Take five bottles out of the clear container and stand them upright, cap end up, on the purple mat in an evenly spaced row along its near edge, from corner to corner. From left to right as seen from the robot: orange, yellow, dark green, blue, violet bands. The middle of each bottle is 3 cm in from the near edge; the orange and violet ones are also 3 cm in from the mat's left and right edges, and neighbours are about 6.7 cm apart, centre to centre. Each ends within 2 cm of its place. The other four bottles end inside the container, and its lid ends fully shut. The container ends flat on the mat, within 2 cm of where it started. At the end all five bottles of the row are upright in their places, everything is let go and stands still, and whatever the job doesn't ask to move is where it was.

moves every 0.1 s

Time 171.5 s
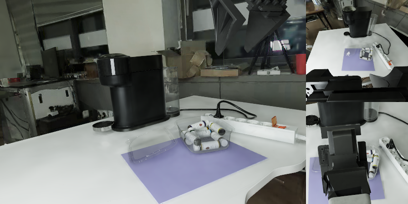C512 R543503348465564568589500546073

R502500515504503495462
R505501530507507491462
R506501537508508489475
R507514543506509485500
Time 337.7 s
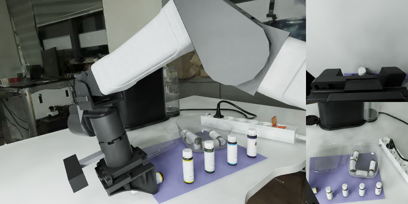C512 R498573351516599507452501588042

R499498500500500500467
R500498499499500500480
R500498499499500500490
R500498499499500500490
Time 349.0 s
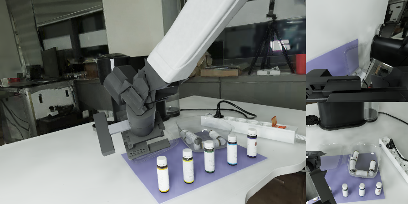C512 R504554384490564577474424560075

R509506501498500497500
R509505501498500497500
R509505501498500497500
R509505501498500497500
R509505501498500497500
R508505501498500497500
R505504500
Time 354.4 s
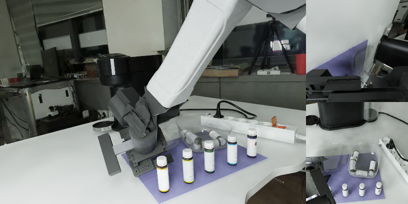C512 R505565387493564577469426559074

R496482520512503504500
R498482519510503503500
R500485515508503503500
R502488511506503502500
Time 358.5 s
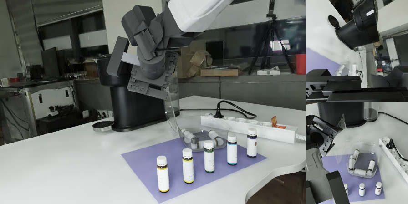C512 R515522397500539592535414537074

R548490503495498502500
R544501503493496501500
R529503500494494501500
R523510499493494501500
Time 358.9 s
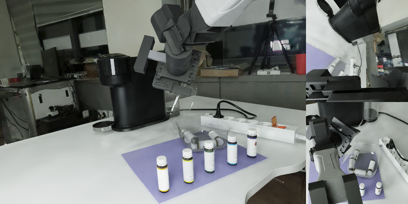C512 R533524401504544590536416539074

R519514500492494502500
R520519501492494502500
R526523503491495502500
R530529503491496501500
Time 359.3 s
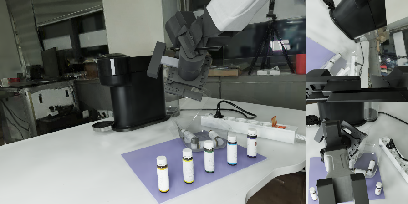C512 R541529403503549587536418545074

R520523501493496501500
R517528501492495501500
R514534502492495502500
R509532500492495502500
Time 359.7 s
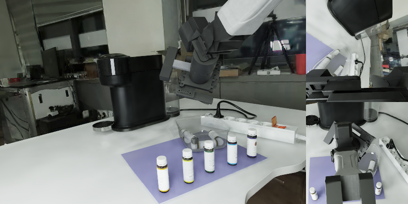C512 R548534406503553585536420548074

R511536499492496501500
R509534498493496501500
R505528497494496501500
R504528496495497501500
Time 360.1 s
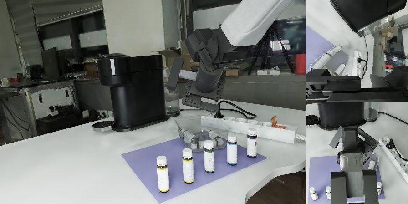C512 R551541407503556583536422552074

R503526495495497502500
R502522495496497502500
R502522494496497502500
R501521494497497502500
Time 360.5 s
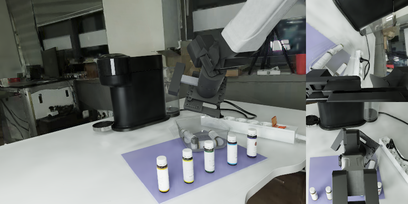C512 R552544407503557582536423552074

R500520493497497502500
R500519493496497501500
R500518493496497501500
R501517492495497501500
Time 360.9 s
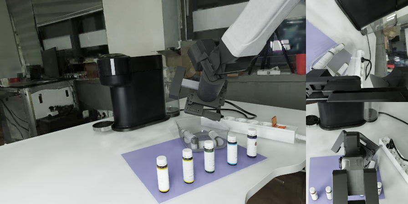C512 R552547406503557582536423553074

R502518489494498500500
R502518489493498500500
R502517489493498500500
R502517489493497500500
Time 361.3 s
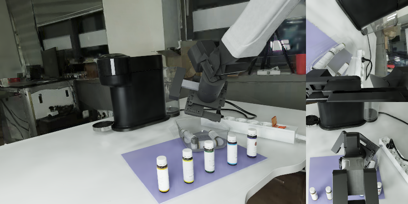C512 R552547406503558582536423553074

R502516490494497500500
R502516490494497500500
R502516489494498500500
R502513491494498501500
R501508494496499501500
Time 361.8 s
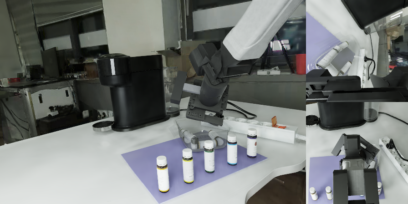C512 R553550404502561580535425556074

R500504497
R500503497
R500502497
R500503497
R500502497
R500502497
R500502497
R500502497
R500502497
R500502497
R500502497
R500502497
R500502497
R500502498
R500502498
R500502498
R500502498
R500502498
R500493498500500500500
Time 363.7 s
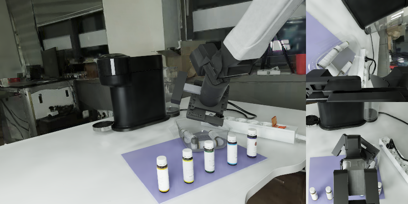C512 R553551404502561579535426557074

R500484499502500501500
R503471495503500501500
R506459494505500501500
R510443490508500501500
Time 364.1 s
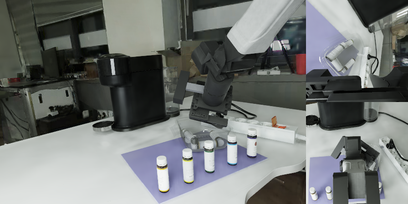C512 R554551398501567574534430563074

R513427492512501502500
R518421490514501502500
R521423488515501502500
R523438483513501501500
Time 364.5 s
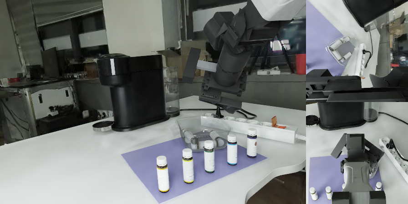C512 R560536389500566575536430561074

R524451481511501500500
R520461486511500500500
R520463486511499499500
R520461486513499499500
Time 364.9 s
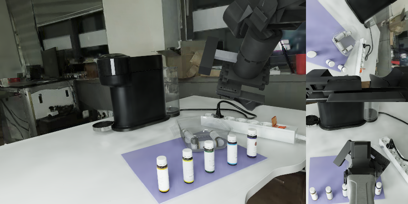C512 R567533377500568574538432562074

R519459488513499499500
R517458493514499499500
R514460498514499499500
R512464500514499498500
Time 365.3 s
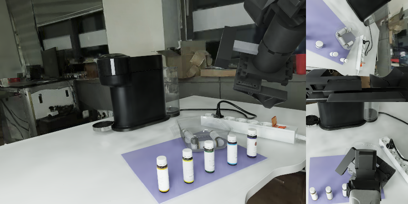C512 R573529368500567574539431562074

R510466502513499498500
R509466506513499497500
R507466510513499498500
R506467512513499498500
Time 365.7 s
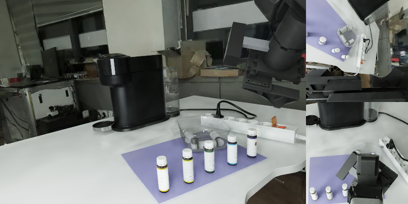C512 R575528364500567574539432562074

R506468511513499498500
R506468511514499497500
R507467510514499497500
R506466511514499497500
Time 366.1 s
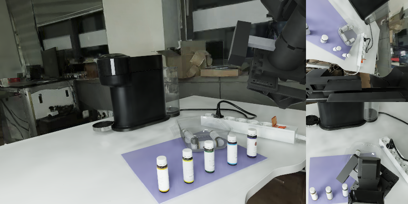C512 R577528362500567574538432562074

R505466514514499498500
R504467517514499498500
R503469518513499498500
R502469518513499497500
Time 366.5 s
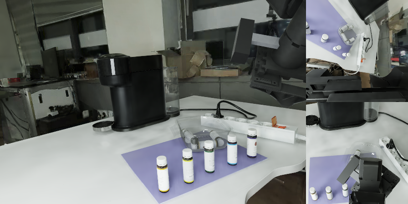C512 R577528361499567574538432562074

R502469518514499497500
R502468519514499497500
R501469518514500498500
R500472518513501499500
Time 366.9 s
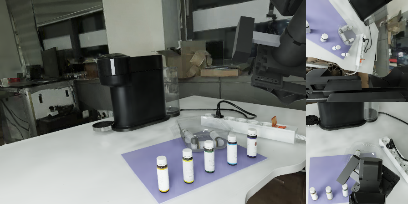C512 R577526362499565576536430562074

R500476516511501500500
R501479514509502500500
R501483511507502500500
R501489507505502501500
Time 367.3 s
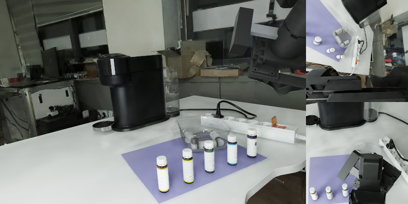C512 R577521365499560580536426556074

R501496503
hold
R500502498
R500503498
R500503498
R500503498
R500503498
R500503498
R500502498
R500503498
R500503498
R500502499
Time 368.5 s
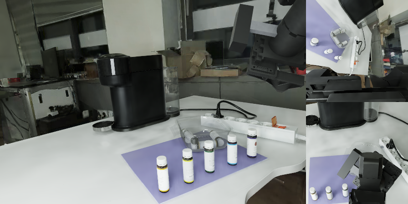C512 R577519366500558582536424554074

R500502499
R500502499
R500502499
R500502499
R500502499
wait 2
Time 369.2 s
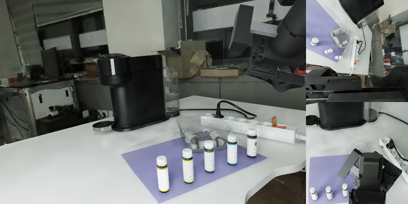C512 R577520366500558581537424554074

hold
hold
hold
hold
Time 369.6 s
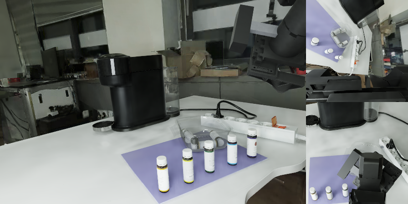C512 R577520366500558581537424554074

done
